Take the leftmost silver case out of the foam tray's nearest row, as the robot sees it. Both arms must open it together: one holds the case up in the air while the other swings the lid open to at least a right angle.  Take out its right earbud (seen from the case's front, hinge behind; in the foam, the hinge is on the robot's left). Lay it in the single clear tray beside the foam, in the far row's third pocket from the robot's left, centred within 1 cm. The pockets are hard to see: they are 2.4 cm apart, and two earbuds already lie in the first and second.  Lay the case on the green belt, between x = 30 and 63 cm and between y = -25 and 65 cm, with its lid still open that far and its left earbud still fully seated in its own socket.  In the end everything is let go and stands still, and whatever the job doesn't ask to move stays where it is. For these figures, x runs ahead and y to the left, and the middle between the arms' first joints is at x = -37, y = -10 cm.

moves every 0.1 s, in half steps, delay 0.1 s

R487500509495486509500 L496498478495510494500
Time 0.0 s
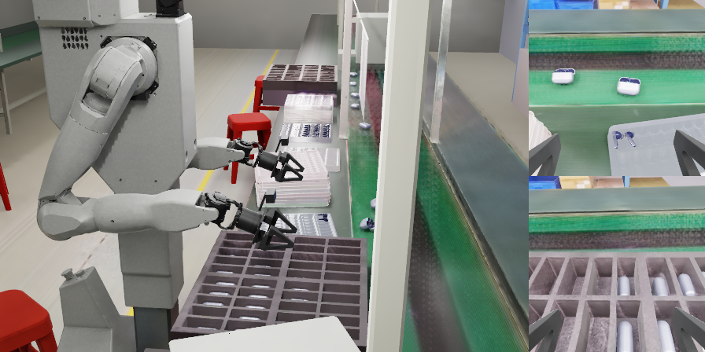C521 R516686623593534489487501401089e357679647 L528686748594533489488501401089e369679760

R477494515488474515500 L488496449489520487500
R469492513482470518495 L484496441484524486500
R471488509480470516495 L480500442485524488500
R473490509482470518495 L484494445486524485500
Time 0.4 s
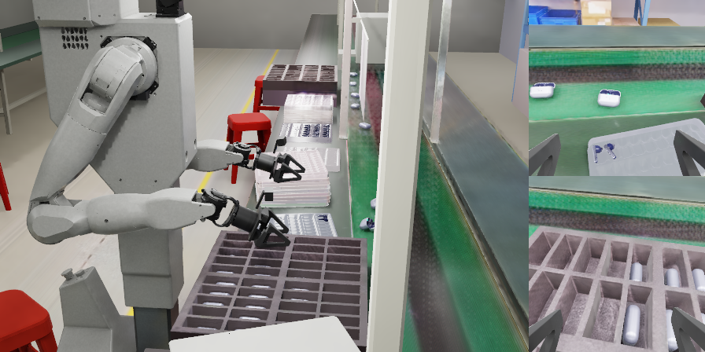C521 R510687627589545503507494400084e354677635 L527684740594522474475495403089e368678762

R473492507482470518500 L486490445488524485500
R475490509482470516495 L488488445488522485500
R473490509482470518500 L490484445486522483500
R475488509482470516495 L490486443484524484500
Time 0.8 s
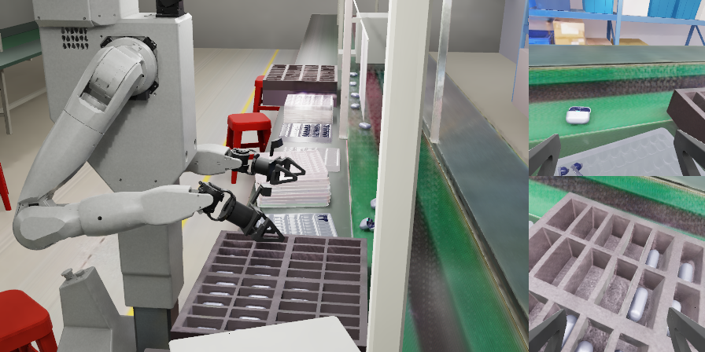C521 R504688630580558516529487405079e353672616 L525682730591508459460491409089e368678765

R481484508481470514500 L488488445486524485500
R479486508482470516500 L488488447488522485500
R477488511484470516500 L488488445486522483500
R479486508482468516495 L486488445486522483500
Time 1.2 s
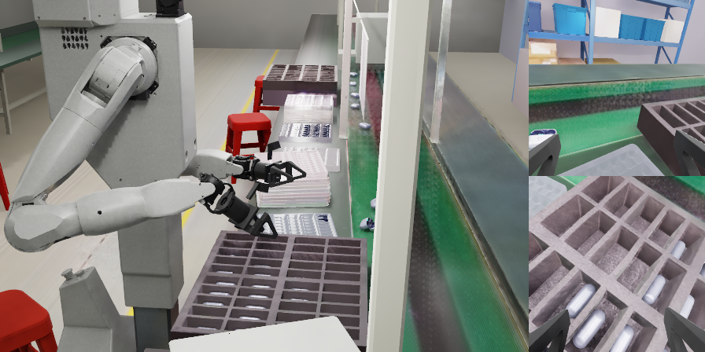C521 R497688634567570526550483415076e357665596 L523679720584493445445489417089e371679767

R479488508482468516495e548448390 L486488447486522485500
R479486508482468516494e554442391 L486486447486524485495
R477486509482468516500e563438395 L488488447488524483495
R475488511482466518495e569434398 L488488449488522483500
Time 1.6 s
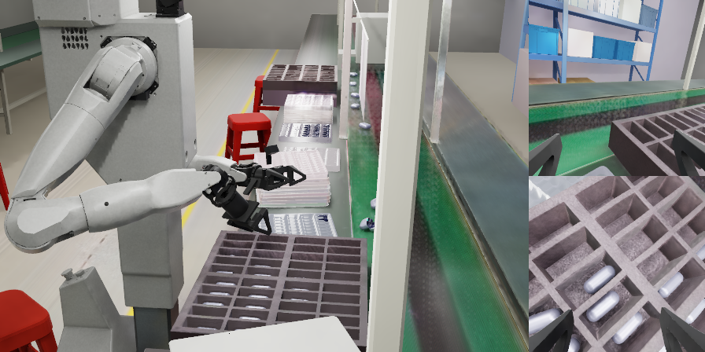C521 R492688637552580531568484428068e365655578 L521677710573479435432489428084e375680767

R475486509480466518500e579418393 L488486449486522485500
R475506509480466518500e589410394 L486486447486522485500
R471526509478464521500e594414405 L488486447486522483500
R467542508476460523500e598424421 L488486449486522483500
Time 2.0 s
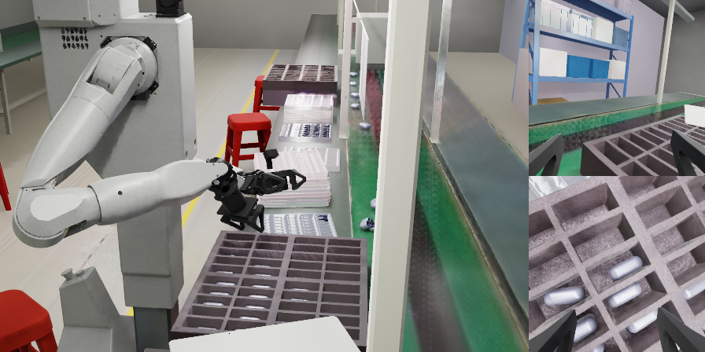C521 R485690642536587534582488444064e376645564 L519675701559465427421492439084e382683767

R468546505474460521500e596442441 L488486449488522483500
R474546501476464519500e586460458 L489486451488520485500
R474542503478466519500e576474474 L491486459489518487500
R480536502482470516500e567486483 L492488467489514489500
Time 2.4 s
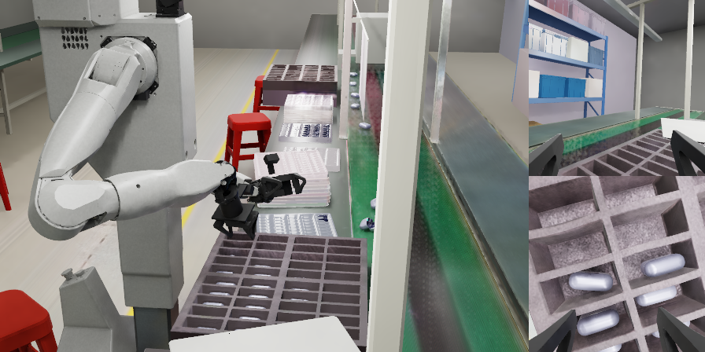C521 R478698645518593531593494462064e387638556 L517673692545454423413496451084e389685766

R496520496487480507500e547492489 L496492478493508495500
R504510498489486505500e538498496 L494494481496508496500
R506504497492488503500 L490492479495508494500
R506504503494492501500 L489496477495508494500
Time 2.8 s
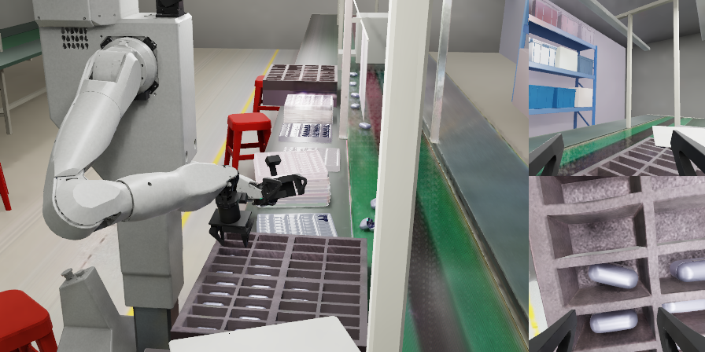C521 R474703645508596525597499474064e394638555 L517672689539450423411499455084e393686765

R504504504496494500500 L492492481496508496500
R505502506498494502500 L494492483496508496500
R504502504496492502500 L492492483496508496500
R508502503496492500500 L492494483496506496500
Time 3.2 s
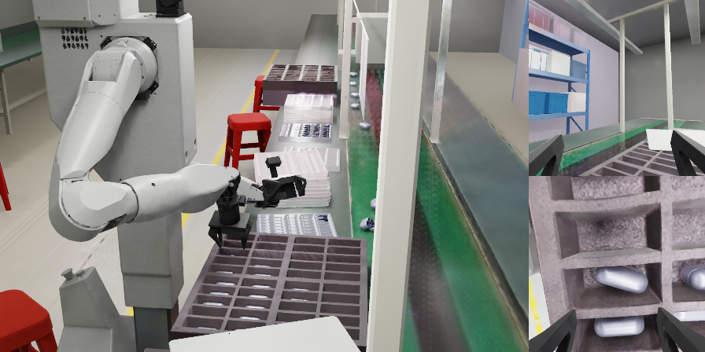C521 R472705646503597523598502479064e396639556 L517671686535447422409500459084e395686764

R508498503 L490494485496506496500
R510496499 L493496489496504498500
R510494499 L493496493
R508494499 L493496493
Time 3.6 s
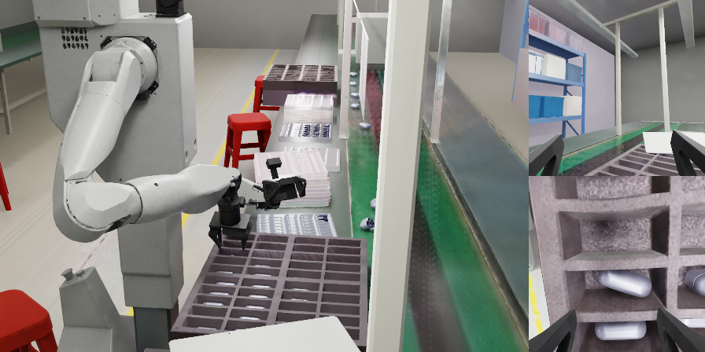C521 R472706647502597523598503481064e398640556 L517671685533446423408501460084e396687763

R508494499 L493496495
R510494497 L493496495
R508494499 L493498495
R504496500 L496498496
hold
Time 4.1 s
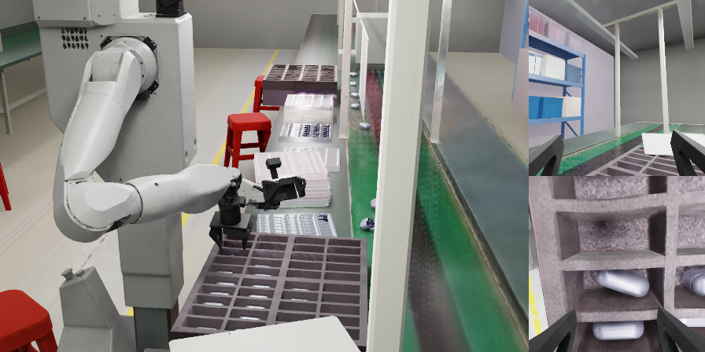C521 R473705647503597522598502481064e398641557 L516671685532445423408501461084e396687763

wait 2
R503514508484500504500
R506526513469500507500
R501544526471504507500e457658642
R487554530475506511500e466632627
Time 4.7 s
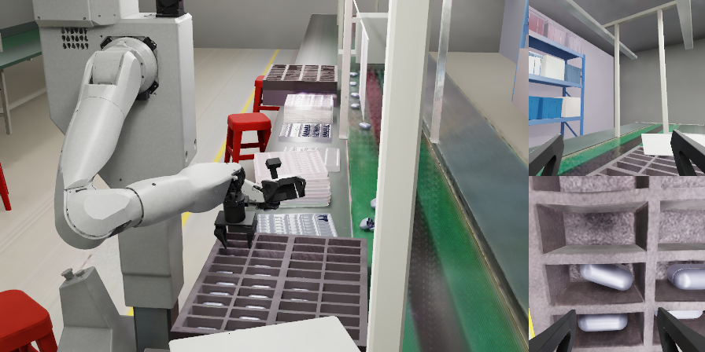C521 R475706647503599514599499484064e396650564 L516671684532445423408501461084e396687763

R494550523479508508500e477602603
R498542516487506506500e478572579
R496532517496504502500e478544553
R493524511
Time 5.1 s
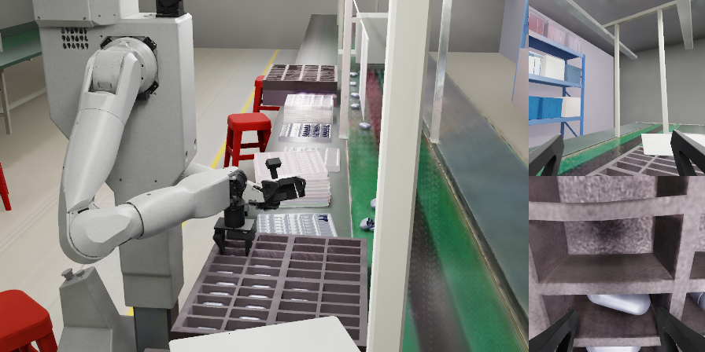C521 R474713650499600505598502482064e392662576 L516671684532445423408501461084e396687763

R494518501
R498512498
R496510500e482516522
R496512502e477520529
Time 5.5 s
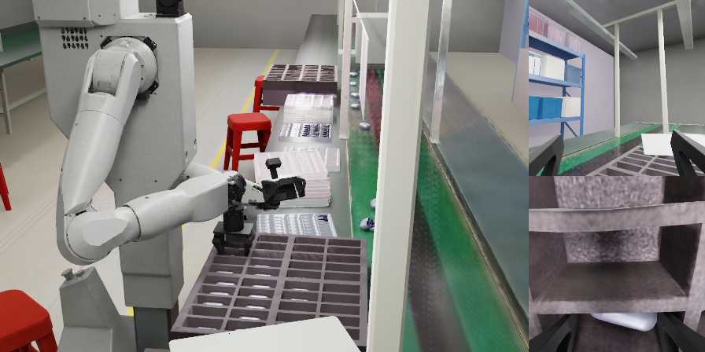C521 R474715649500600505598501482064e390665579 L516671684532445423408501461084e396687763

R493514507500500502495
R494508505500500502495
R498504500500500500492
R496504500500500502492
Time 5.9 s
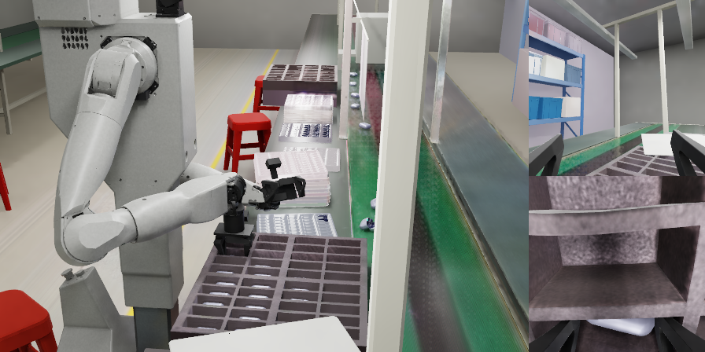C521 R475716650501600505598500481057e388667582 L516671684532445423408501461084e396687763

R496502500500500502492
R496502500500500502492
R494504501500500502492
R496502500500500502495
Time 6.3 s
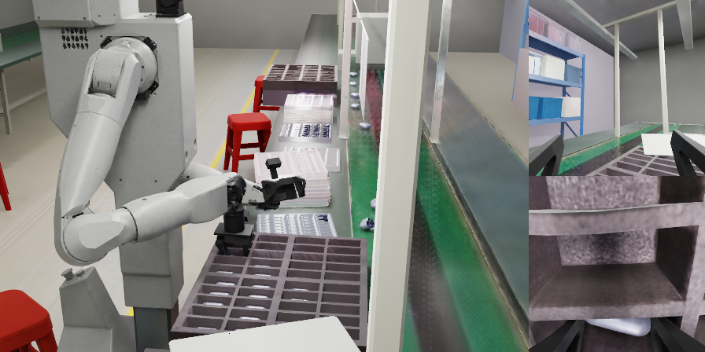C521 R474716650501600505598500481052e388667582 L516671684532445423408501461084e396687763

R496502500500500502495
R498502500500500500506
hold
hold
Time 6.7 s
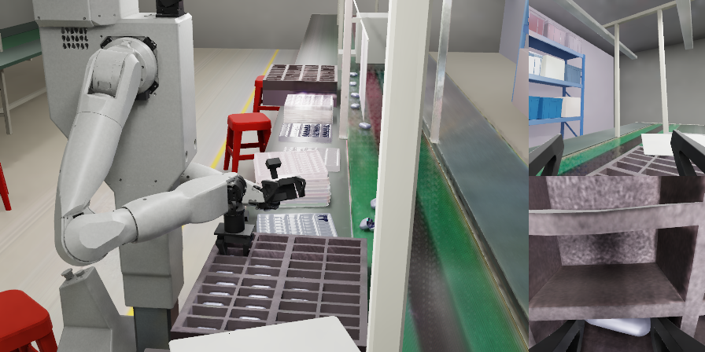C521 R475716650500600505598500481052e388666582 L516671684532445423408501461084e396687763

hold
R502476496
R503450494500498498500
R503424490502490498500
R511408493503482494500
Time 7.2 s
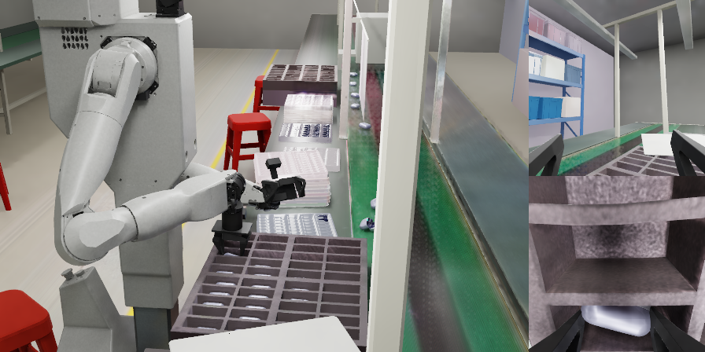C521 R472711650497600506599504484052e391664579 L516671684532445423408501461084e396687763

R527406493502476496500
R542408497502474496500
R565410505503470494500
R574408510504464496500e637438447
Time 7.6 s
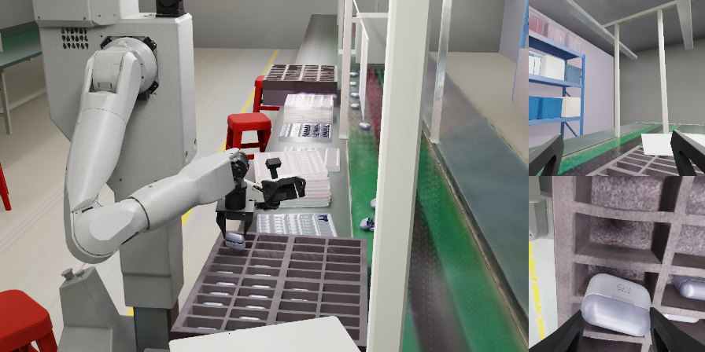C521 R475696650494599508600506500052e401660573 L516671684532445423408501461084e396687763

R586396511506458497500e653426449
R600380513506452497500e670412453
R615368518506446495500e687400459
R602384513506454495500e665402460
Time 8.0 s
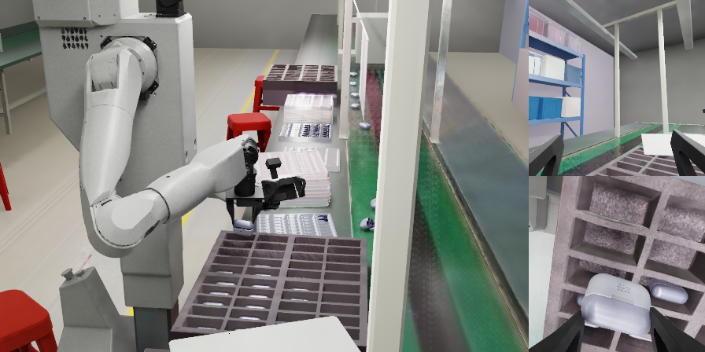C521 R482687652493599510599506514052e415654568 L516671684532445423408501461084e396687763

R613370520506448495500e678394470
R600386515506456495500e656394469
R609388524506454495500e661400484
R617390535506454495500e667406500
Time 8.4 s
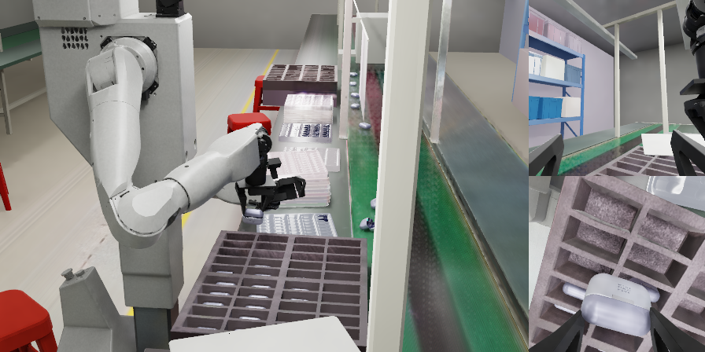C521 R489680654490599512596506527052e427647566 L516671684532445423408501461084e396687763

R604404531503460494500e645408498
R605408537503462494492e644412506
R612406546506460495495e647416520
R617408554506460495492e648420530
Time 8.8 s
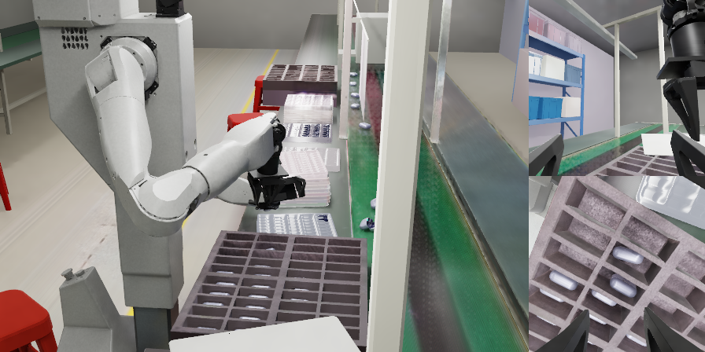C521 R497673657488599512592506539040e438641565 L516671684532445423408501461084e396687763

R500500500500500500492
R500500500500500500492
R491506495498496504492
R513492507502496498492
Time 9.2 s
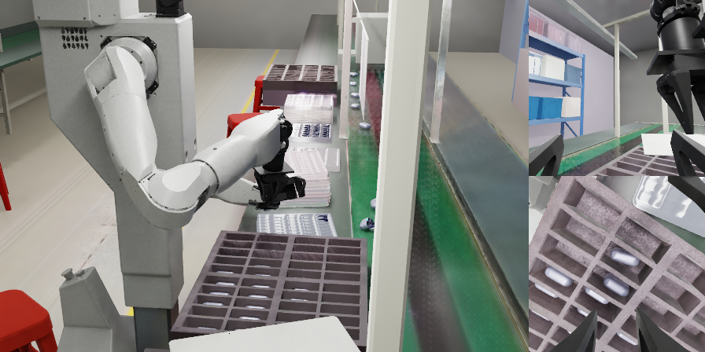C521 R497674658484598511590510543028e443638565 L516671684532445423408501461084e396687763

R515488504501500494492
R510492501499500494492
R508494501500500496492
R508492501502500496493
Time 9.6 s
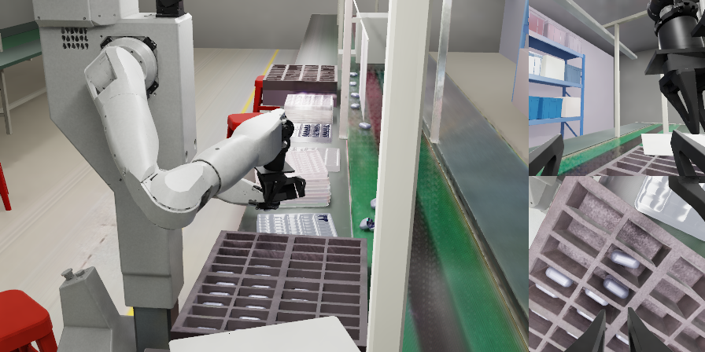C521 R498673658486598511590508543015e444638566 L516671684532445423408501461084e396687763

R504496502502500498494
R502498502500500498495
R500500502500500500495
R500500500500500500495
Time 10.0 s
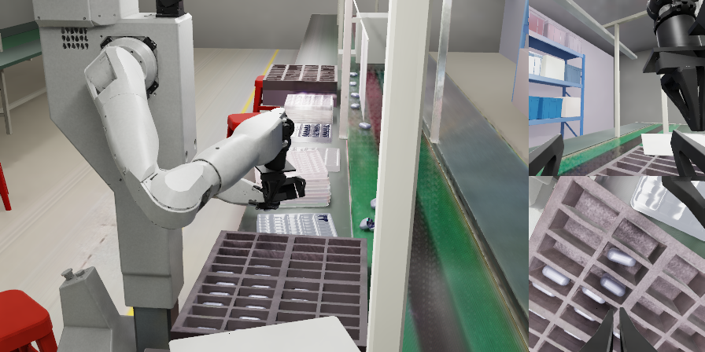C521 R499672658487598512590507542000e444638566 L516671684532445423408501461084e396687763

hold
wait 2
R500516498500510498518 L497512526
R500532496498522498518 L492524555
R497542492498526498514e486484481 L490534572504498502500
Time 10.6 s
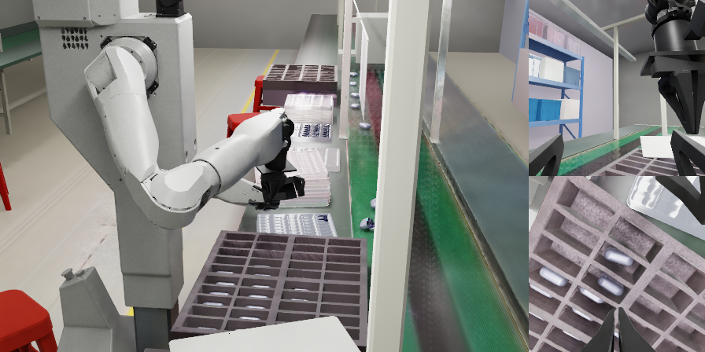C521 R500674658490599512593505536016e443638565 L515671688531443424408501462084e396686765

R493530493498516500500e496472478 L496532551506498503500
R504520485498518498519 L491526545
R519516490499526492519 L486524554
R508528495499524494510 L491524561
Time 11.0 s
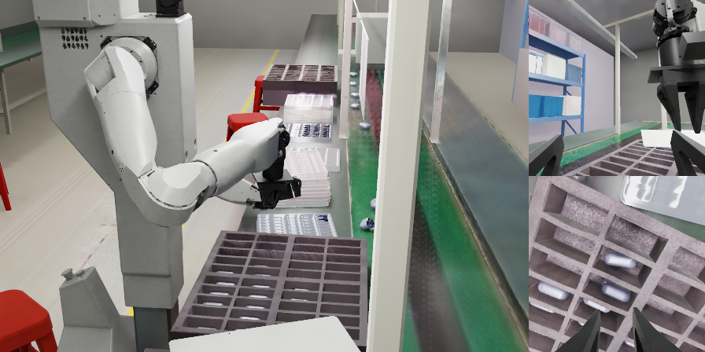C521 R501679658495599514598502522035e441637563 L513675698531444423408501462084e393685771

R496546500498526498520e486506498 L497524543
R498554504500532498519e482514502 L497512512
R500558498500532498519 L498502498
R502554496500526498510
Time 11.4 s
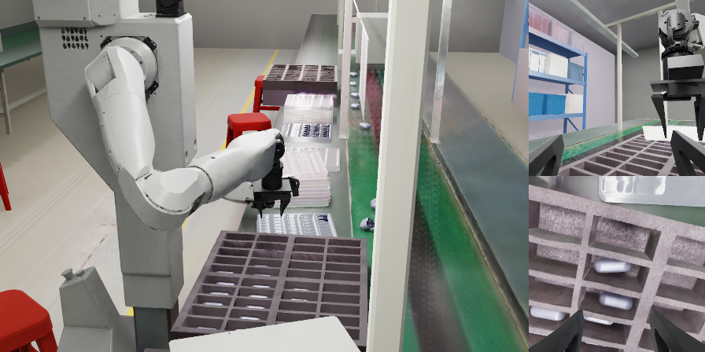C521 R501688658500599513600499503058e437641565 L513678704533446422408500461084e392684775

R492558503500520500506e435596551
R485560508500518502500e437588551
R487560506500516502500e445574544
R486554504500514504500e454556537
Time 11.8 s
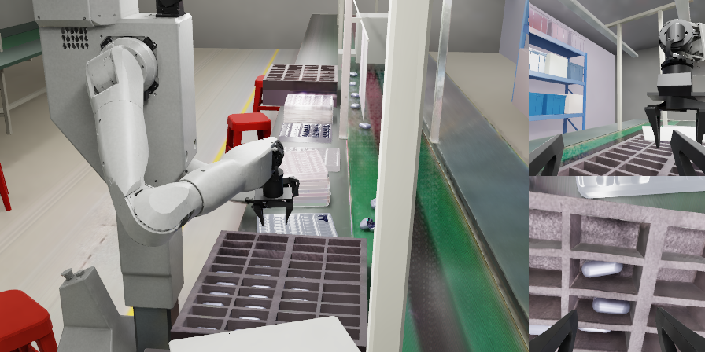C521 R503694657504599512600497494063e429651570 L513678704533446422408500461084e392684775

R487544506500510504500e467538526
R489530505502506504500
R494520505 Le497502490
R502514498500504500500 Le497502488
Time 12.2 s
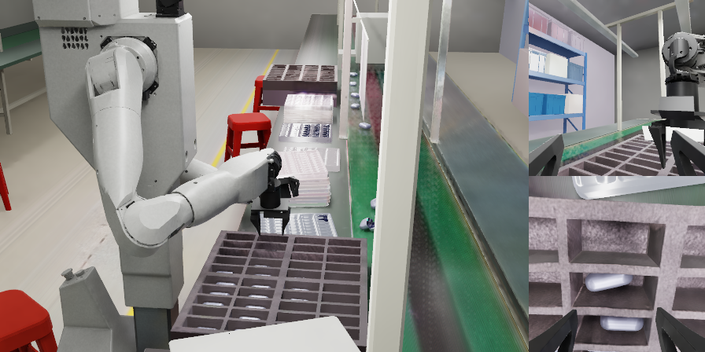C521 R500701658502599513599500489063e424658575 L512678704532446422408501461084e392684774

R500516498
R498514500500504500500
R498510500
R498506502
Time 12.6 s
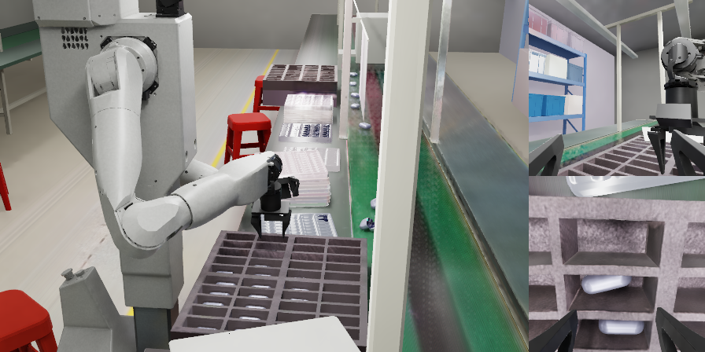C521 R501703658503599513599499487063e422660576 L512678704533446422408500461084e392684773

hold
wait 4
R492520503498504502500
R486534504496508504500
R477536511499506508500
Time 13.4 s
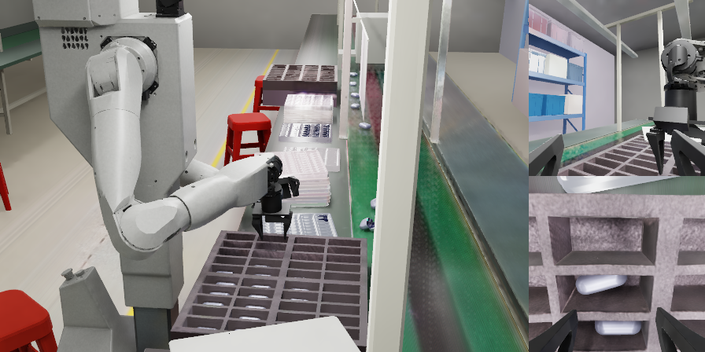C521 R502705657504599510599497483063e420662578 L513678704533446422408501461084e392684773

R477534515501504508500
R491526507
R498520502498504500500
R498516502
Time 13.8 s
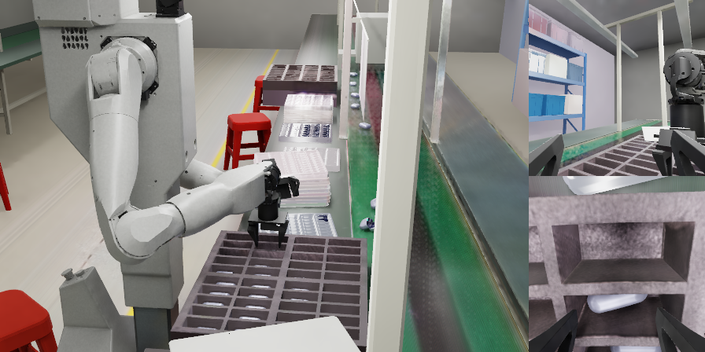C521 R498711659501600510598501481063e416667583 L513678704533446422408501461084e392684773

R498516504502498502500
R498514504
R502512502
R502512502
